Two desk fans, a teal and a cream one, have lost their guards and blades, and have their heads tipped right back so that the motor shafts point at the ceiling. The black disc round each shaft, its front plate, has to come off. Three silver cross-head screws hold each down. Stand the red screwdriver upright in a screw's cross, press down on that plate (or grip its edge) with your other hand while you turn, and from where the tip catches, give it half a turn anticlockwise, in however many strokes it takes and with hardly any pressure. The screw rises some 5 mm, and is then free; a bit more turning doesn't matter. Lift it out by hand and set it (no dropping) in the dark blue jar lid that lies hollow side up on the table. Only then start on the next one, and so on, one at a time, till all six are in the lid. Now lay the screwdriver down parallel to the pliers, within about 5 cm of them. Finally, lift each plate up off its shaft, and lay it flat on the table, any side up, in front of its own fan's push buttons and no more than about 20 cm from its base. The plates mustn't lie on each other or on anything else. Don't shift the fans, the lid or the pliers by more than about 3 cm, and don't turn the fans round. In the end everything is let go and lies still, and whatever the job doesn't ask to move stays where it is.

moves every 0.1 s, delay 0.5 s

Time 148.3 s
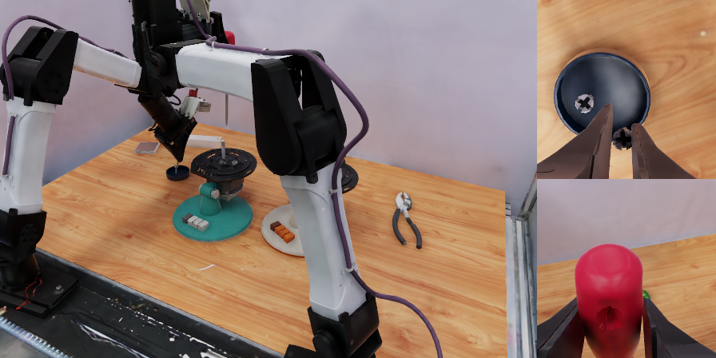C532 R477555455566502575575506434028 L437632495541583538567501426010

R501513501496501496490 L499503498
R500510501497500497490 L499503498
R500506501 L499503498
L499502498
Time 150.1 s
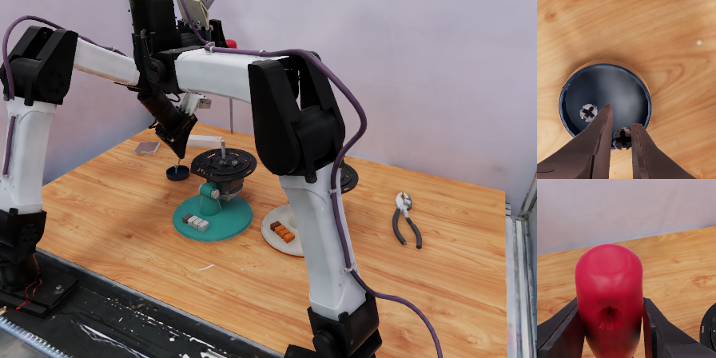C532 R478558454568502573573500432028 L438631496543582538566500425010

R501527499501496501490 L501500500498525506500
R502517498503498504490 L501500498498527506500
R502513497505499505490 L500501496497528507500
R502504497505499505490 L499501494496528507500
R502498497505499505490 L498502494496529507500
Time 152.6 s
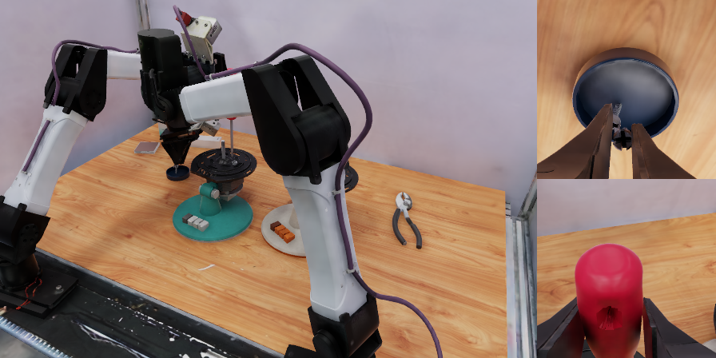C532 R477572454565502576576501435028 L437637497534594497488501401010

R500503501 L503496496
R499503501 L502487496
R499502501 L502472496
R499502501 L502458498
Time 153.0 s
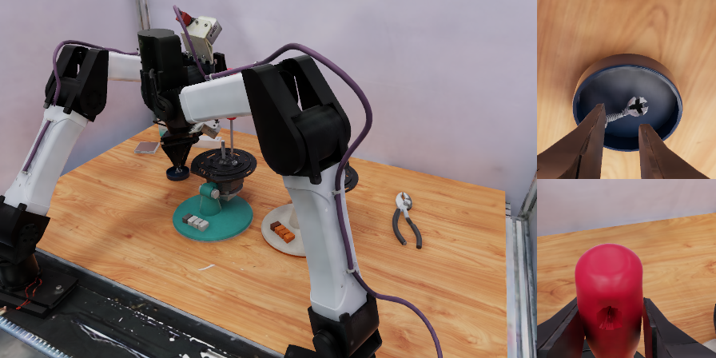C532 R477572454565502576576501435028 L437638497534594497488501401019

R499502501 L501460496
R499502501 L503469487497499493500
L506481478495497487500
L510481474496495480495
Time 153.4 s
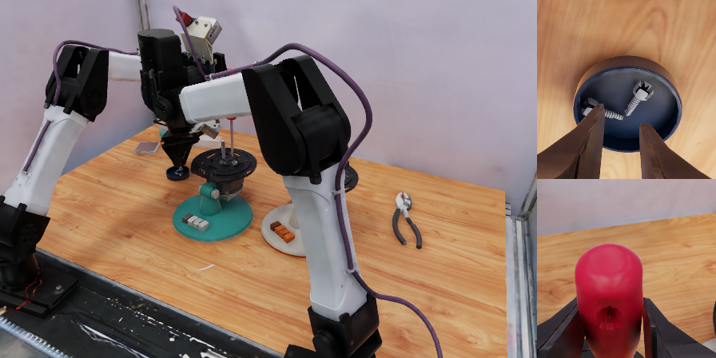C532 R478572454565502576576501435028 L437636498534594497487502401019

L518465481502492473495
L522452492507490468494
L524450497508488466500
L525455497506489465495
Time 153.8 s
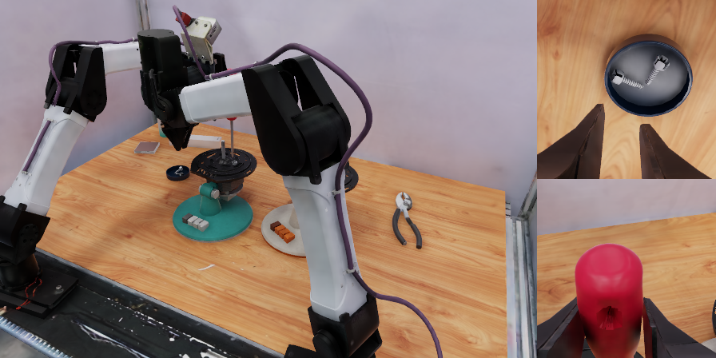C532 R478572454565502576576500435028 L438629497536593496487501401019

L525461495505489466500
L525461494504490466500
L525458495505490466500
L525453496506491465500
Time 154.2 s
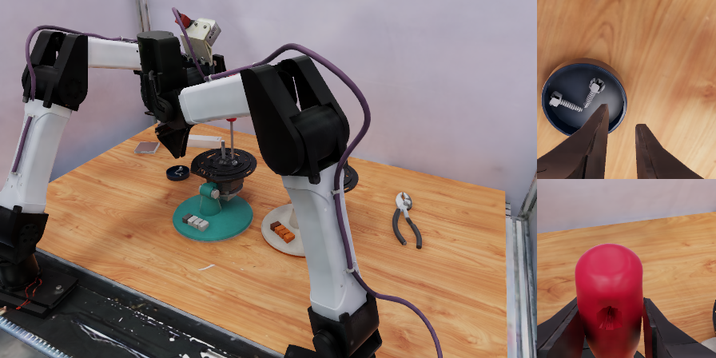C532 R477573454565502576576499435028 L440624489554584498494502400013

L525452497507491465500
L524451496507491465500
L523450496507491465500
L521446490507491465491
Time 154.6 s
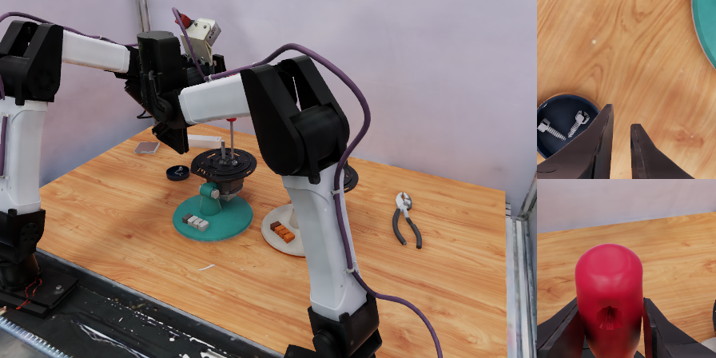C532 R477573454565502576576499435028 L443620484573568505505502400009

L519441484508492465491
L517439476508493468500
L515436471509494470500
L515440471509496474500
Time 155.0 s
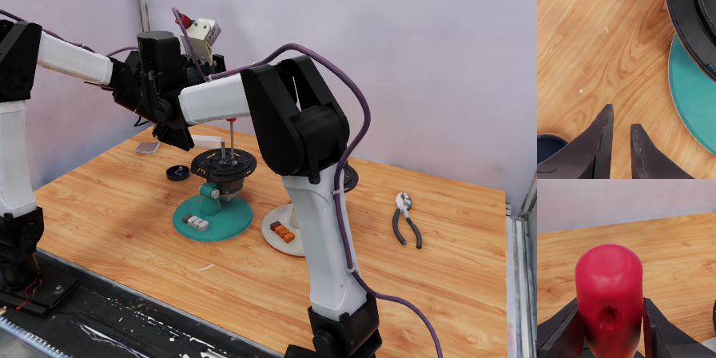C532 R477573454565502576576499435028 L447615479587547515517500401009

L521460473508498480500
L526480478506497486500
L529501487504498493500
L525511495503497496500
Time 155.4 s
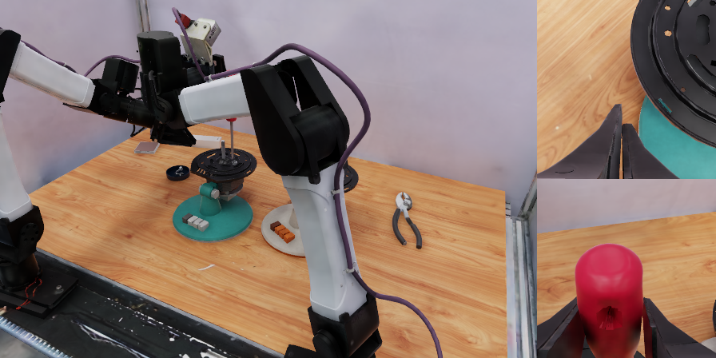C532 R477573454565502576576499435028 L449607471594524525527496404000

L519513504504496498500
L513512506503496499500
L508508505504497498500
L505504505505498497500
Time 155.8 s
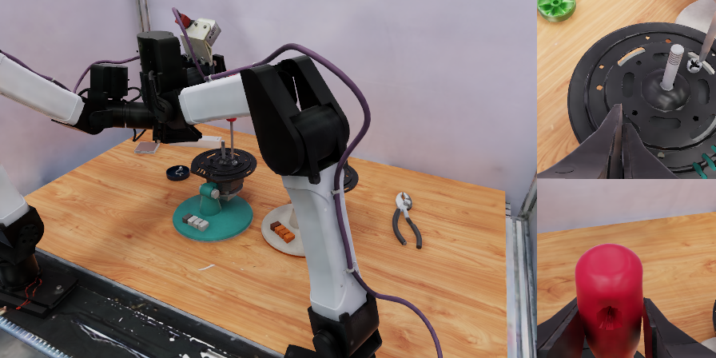C532 R477573454565502576576499435028 L456603461597510524525496403000

L502504506504498497500
L501502504504498497500
L501500504504498497500
L500504503503498498500
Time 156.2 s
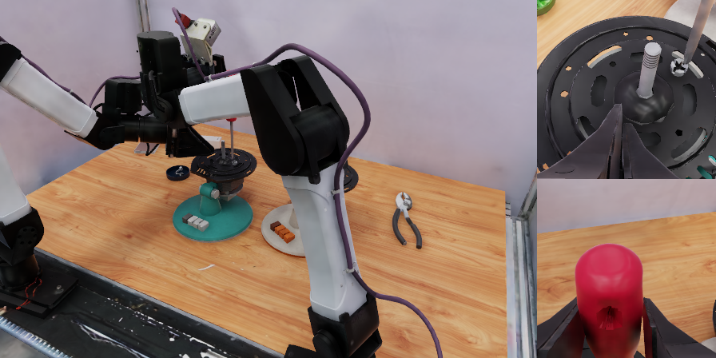C532 R477573454565502576576499435028 L461610460596512525526496403000

L500506503502498498500
L500509502
L500511501
L499511500
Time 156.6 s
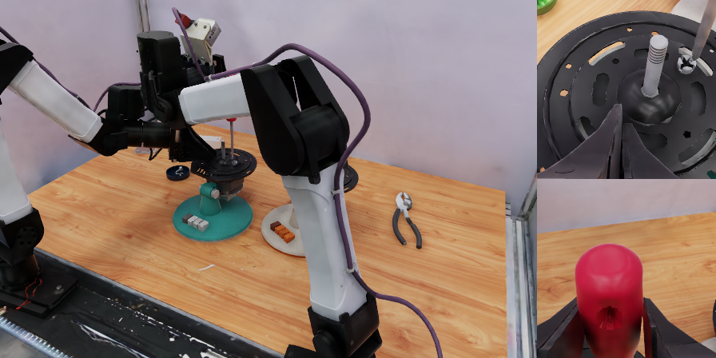C532 R477573454565502576576499435028 L462612461596510526526497403000

L499511499
L498511498497499502500
L498511498497499502500
L498511498496499502500
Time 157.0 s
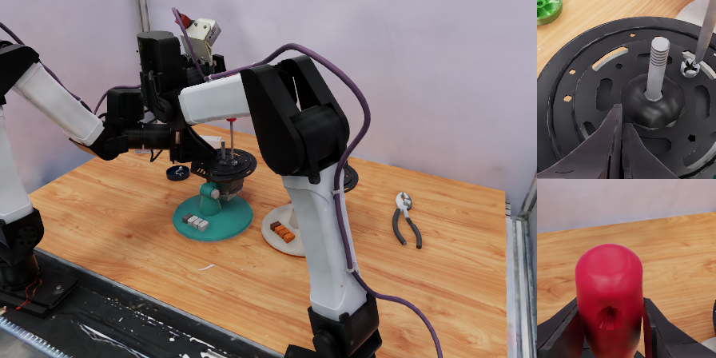C532 R477573454565502576576499435028 L462612461596507526526500403000

L498511498497499502500
L498511498497499502500
L498510498496499502500
L498510498496499502500
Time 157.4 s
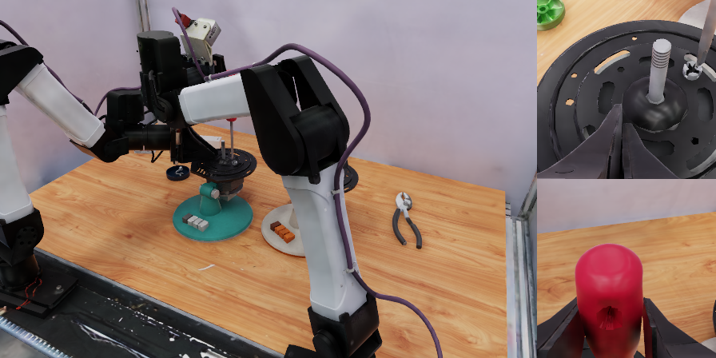C532 R477573454565502576576500435028 L463612462596506526526501403000

L498510498496499502500
L498510498496499502500
L498510498496499503500
L498510498496499503500
L498510498496499503500
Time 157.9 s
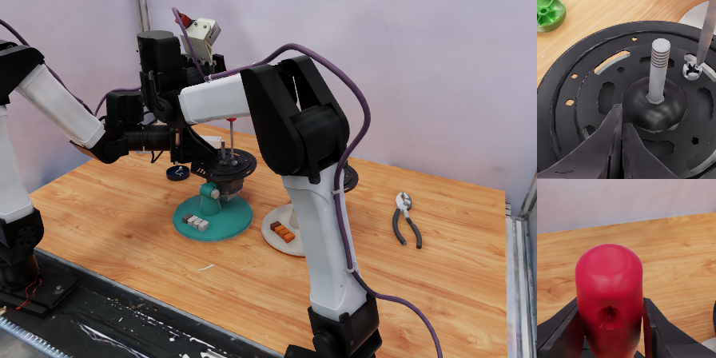C532 R477573454565502576576500435028 L463612462596505526526502403000

R501500500 L499506499498500502500
R503501501 L499503500499500501500
R504502502500501500490 L500500500500500500500
R504502502
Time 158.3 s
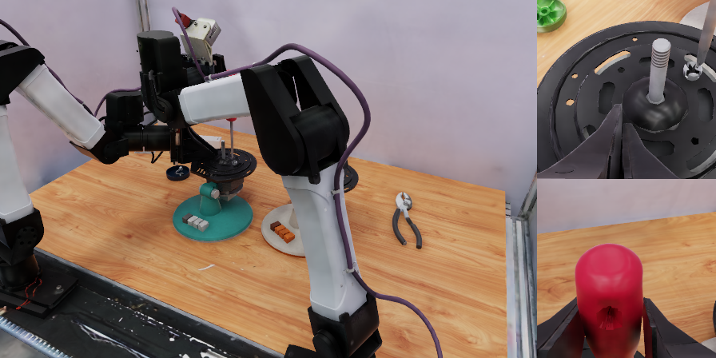C532 R477573454565502576576500435028 L462612462596505526526502404000

R504503502
R502504502
R501504501
R501504501
R501505501
R501505501
R501505501
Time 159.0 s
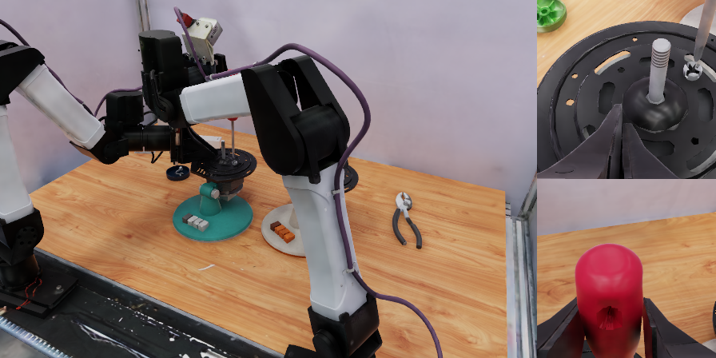C532 R478573454565502576576500435028 L462612462596505526526502404000

R501505501
R501505501
R500505500
R500504500
R500503499
R500502499
R500502499
R500502499
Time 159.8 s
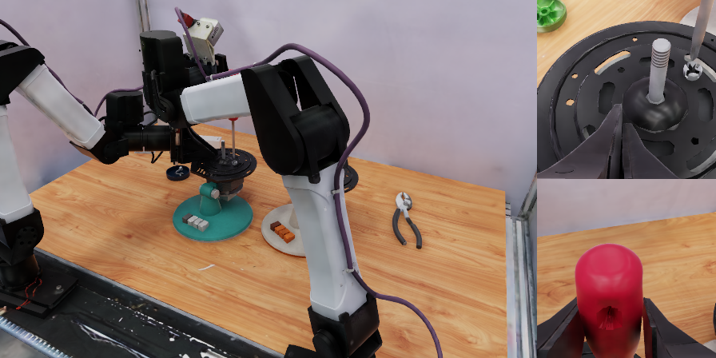C532 R478573455566502575575501434028 L462612462596505526526502404000

R500502499
R500502499
hold
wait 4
R500500500
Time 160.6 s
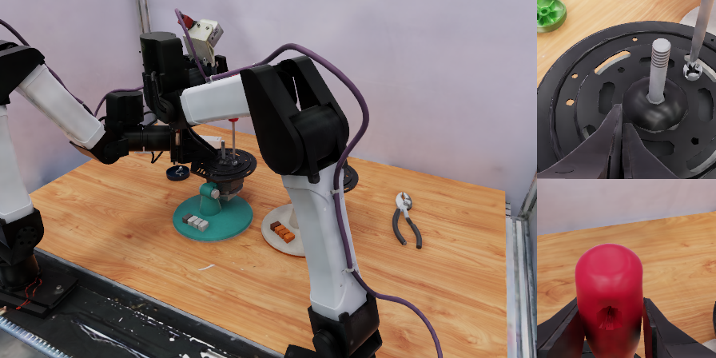C532 R478574455566502575575500434028 L462612462596505526526502404000

R500501500499500500490
R499501501
R499502501
R499502501
R499502501499500499490
R499502501
R499503502
R498504502
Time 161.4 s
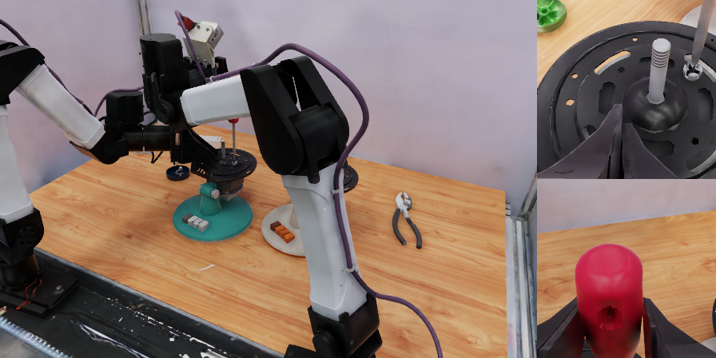C532 R478575455566503575575499434028 L462612462596505526526502404000

R498504502
R497506502498500498490
R497507503498500498490
R498506503
R498504502
R498503502
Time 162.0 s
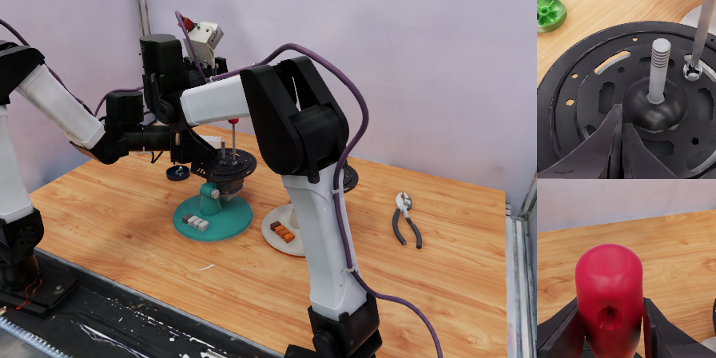C532 R478575455566503575575499434028 L462612462596505526526502404000

R498501501
R499501502
R499502502
R499501502
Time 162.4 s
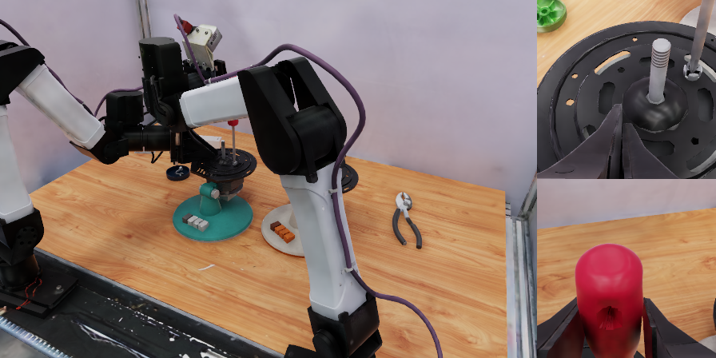C532 R478576455566503575575498434028 L462612462596505526526502404000

R498501501
R499501501
hold
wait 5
R500503500499498499490
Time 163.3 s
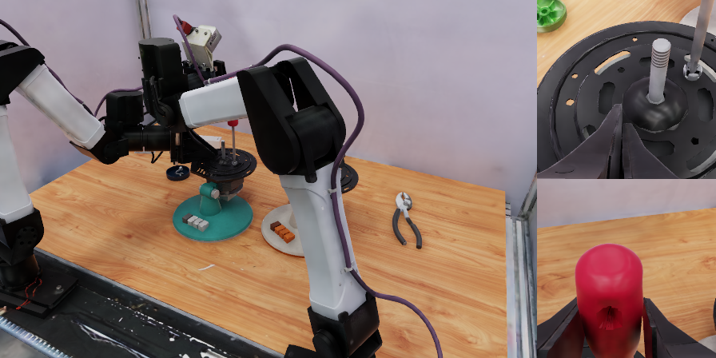C532 R478576455566503575575497434028 L462612462596505526526502404000

R499505500498496499490
R499507500497490498490
R498510500496484498490
R498511500496476498490
R498512499496472499490
R498512499496470499490
R497513499495470498490
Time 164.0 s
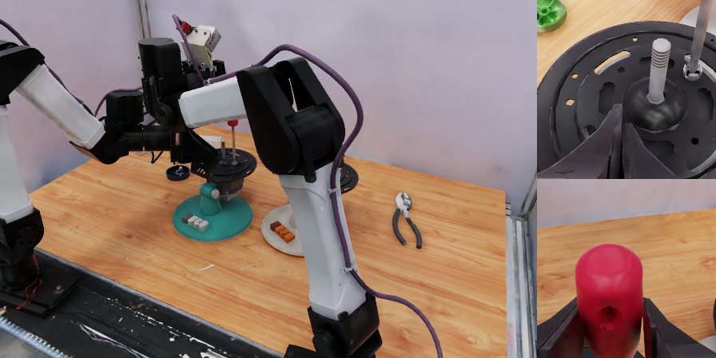C532 R478576456565503576576497435028 L462612462596505526526502404000

R497514499495469498490
R496515499495469498490
R497515498495469498490
R496516497494469498490
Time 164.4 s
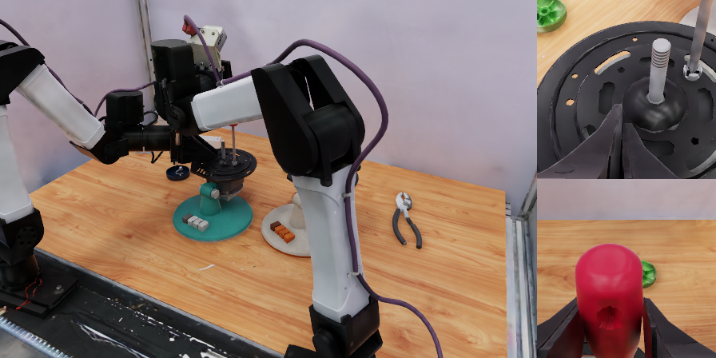C532 R478576456546504588589498454028 L462612462596505526526502404000

R496517495494469498490
R496517494494469498490
R495518492494468498490
R495518491494468498490
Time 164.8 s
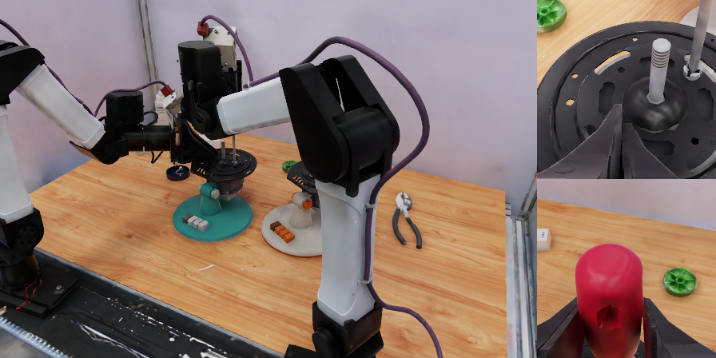C532 R478576456520505598598499480028 L462612462596505526526502404000

R495518490494468498490
R495517489495468499490
R496517488495468499490
R496516487495468499490
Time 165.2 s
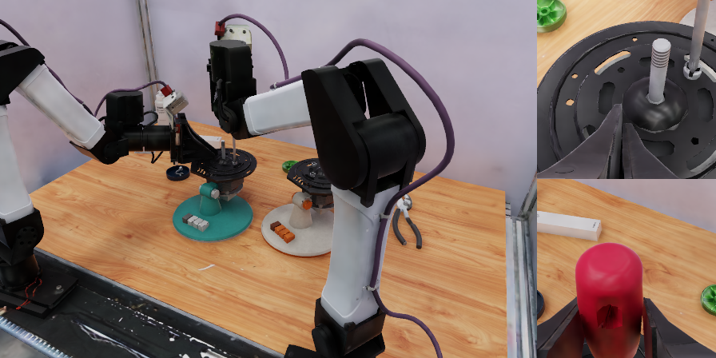C532 R478576457492506600600500508028 L463612462596505526526502404000

R496515486496468499490
R495515488496468499490
R494514489497468499490
R494513490497468499490
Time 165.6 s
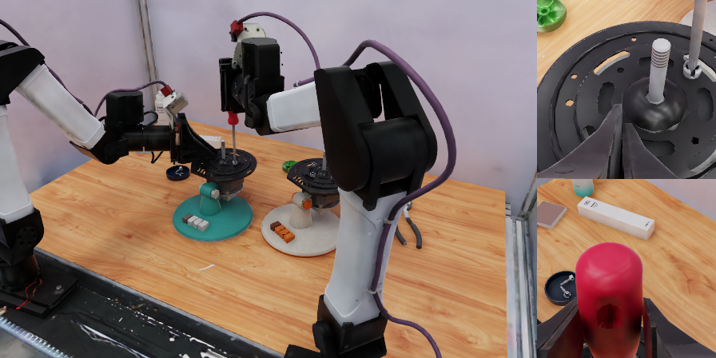C532 R478576458464506593593503536028 L463612462596505526526501404000

R494512489497469499490
R494511489498469499490
R495510489498469499490
R495509488499468499490
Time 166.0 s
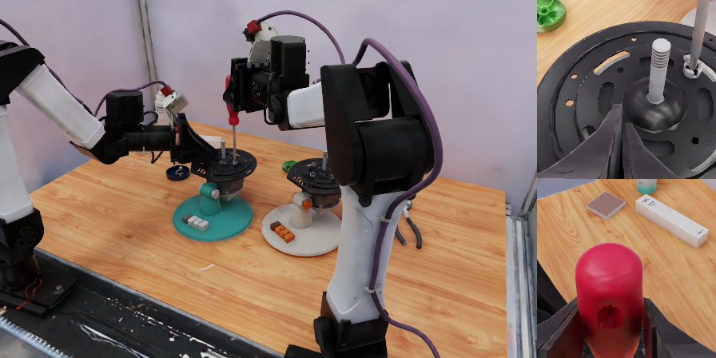C532 R478576457439505579579504561028 L463612462596505526526501404000

R496505488501468499490
R496501487503468499490
R497500487503472499490
R498499488504477500490
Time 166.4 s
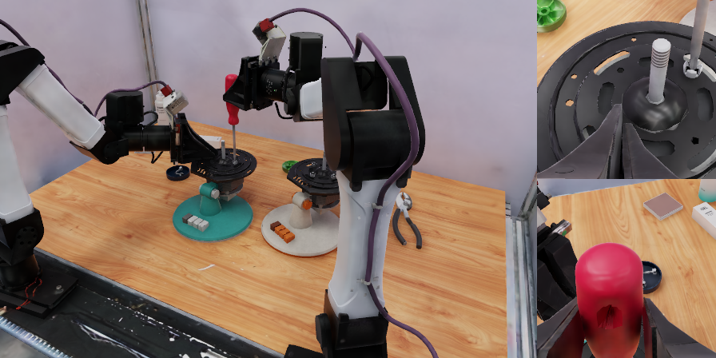C532 R478576457420504559559506580028 L463612462596505526526501404000

R499495489505488500490
R500491491506498500490
R500486493508505500490
R501480493509510500490
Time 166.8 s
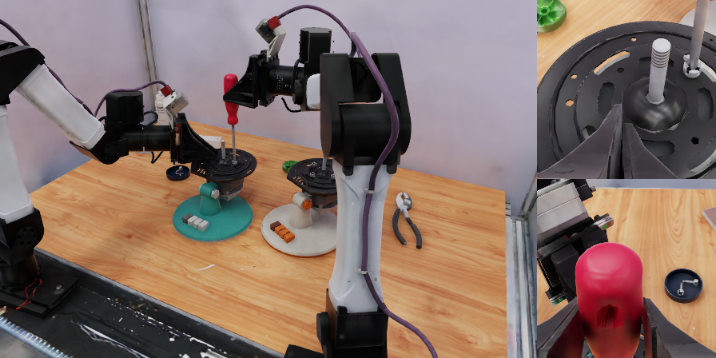C532 R477576457406504534534506594028 L463612462596505526526501404000

R502477494509510500490
R503473496509510500490
R502471496507507500490
R502469495506507500490
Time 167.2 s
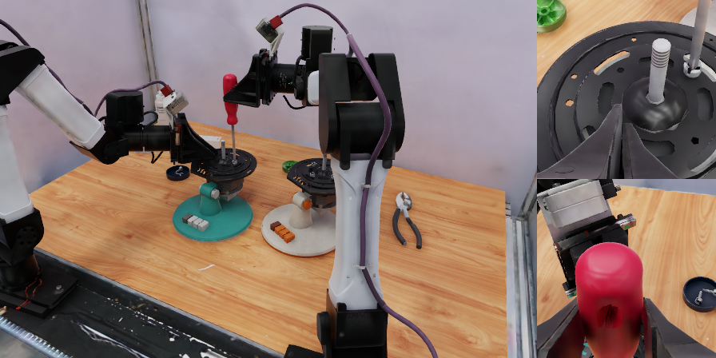C532 R477576456404503527527505596028 L463612462596505526526501404000

R502465495505507500490
R502461494504507500490
R501462493505509500490
R500464492506511500490
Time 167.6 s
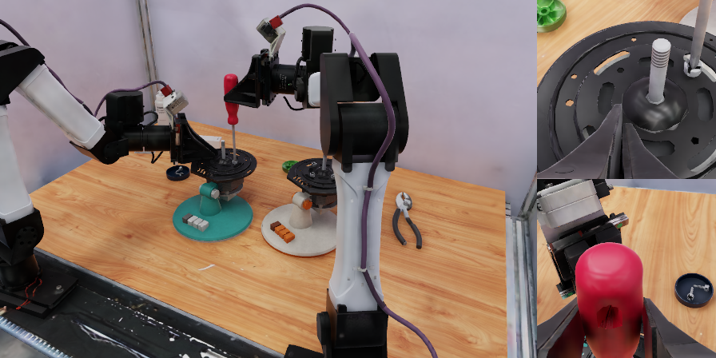C532 R477576456406504533533505594028 L463612462596505526526501404000

R500466491507517500490
R500471491507522500490
R500479492506526500490
R502481496506528500490
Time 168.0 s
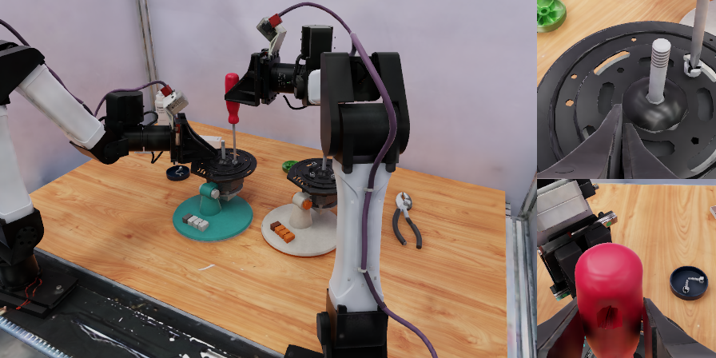C532 R478575458408506539539509592028 L463612462596505526526501404000

R504480499507530500490
R507478501507531501490
R508477501508532501490
R510475501509532501490
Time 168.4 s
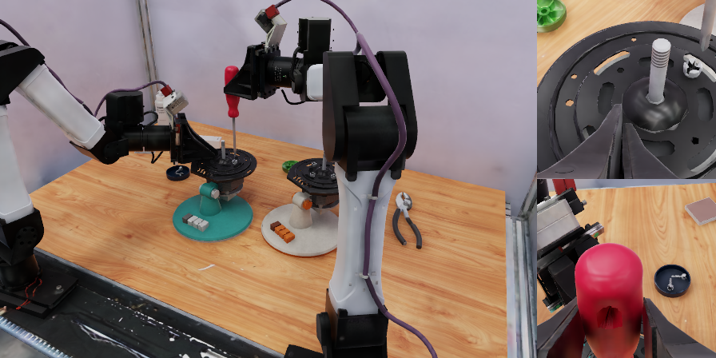C532 R477572456415507553553507584028 L463612462596505526526501404000

R511473500509533501490
R513472500510533502490
R515472500510534502490
R516472499510534503490
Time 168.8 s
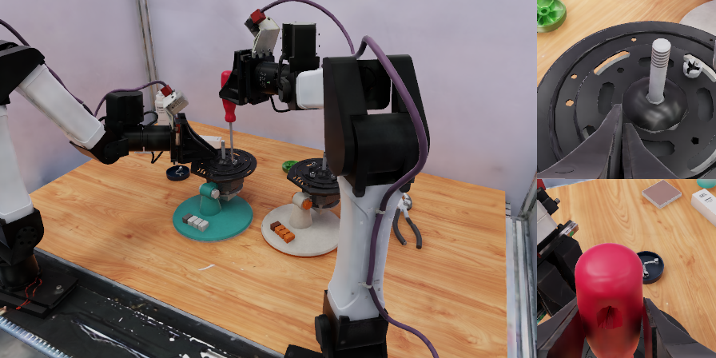C532 R476574455431511572572506569028 L463612462596505526526501404000

R517471500510534503490
R518469499511534504490
R519468498511534504490
R519469499511535505490
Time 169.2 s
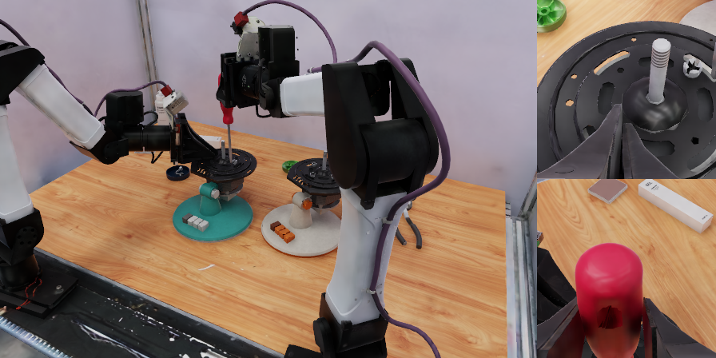C532 R475575455452513587588502548028 L463612462596505526526501404000

R518469499511535505490
R517469501511535506490
R516468502512534506490
R516466501512534507490
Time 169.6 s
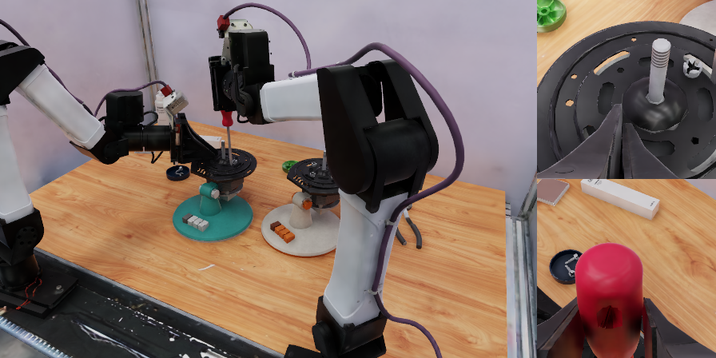C532 R475576455478514596597497523028 L463612462596505526526501404000

R516468499512534507490
R515470497512534508490
R514473495511533508490
R514476494511532508490
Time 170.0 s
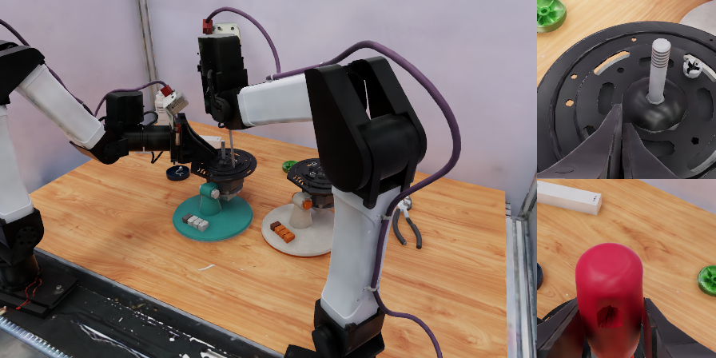C532 R475577454505513599600492496028 L463612462596505526526501404000

R513478493510526508490
R513479494510521508490
R512481494509514508490
R509483495509510508490
